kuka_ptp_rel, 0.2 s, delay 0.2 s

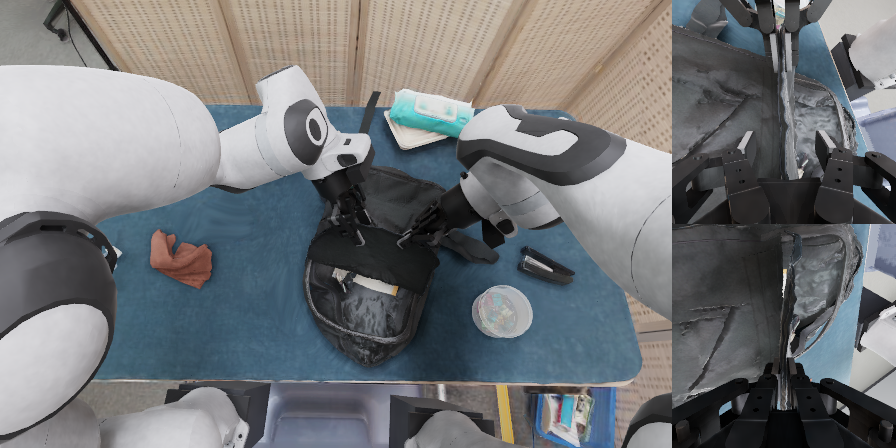R joints 0 2 0 -142 42 115 38, 381 -125 161, -29 61 -74, -85 19 49, 5. L joints 13 15 -34 -128 -34 118 51, 396 -31 158, -45 -48 -75, -89 19 41, 52. Camera 135 1 841, 36 2 -93, 9 -100 1

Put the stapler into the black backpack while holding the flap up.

R: PTP_REL {A1 -0.04, A2 0.00, A3 0.00, A4 0.01, A5 0.00, A6 -0.08, A7 0.00}
R: GRIP(0.0)
L: PTP_REL {A1 -0.34, A2 -0.04, A3 0.35, A4 0.09, A5 -0.07, A6 -0.07, A7 0.12}
L: GRIP(51.9)
